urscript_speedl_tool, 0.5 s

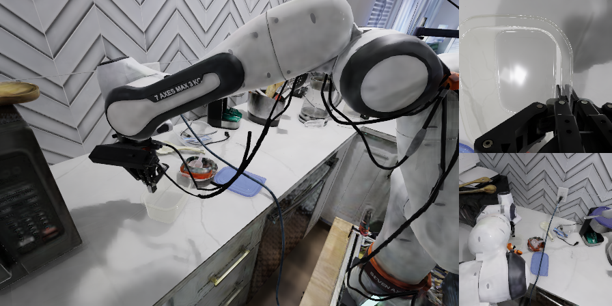R -192 447 479, 12 99 -3, -96 12 26, 6. Camera 504, 4 55 84, 100 -7 0

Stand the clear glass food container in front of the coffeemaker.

speedl(in_tool([0.000, -0.006, -0.034, 0.00, 0.00, 0.00]), a=5)
rq_move(255)
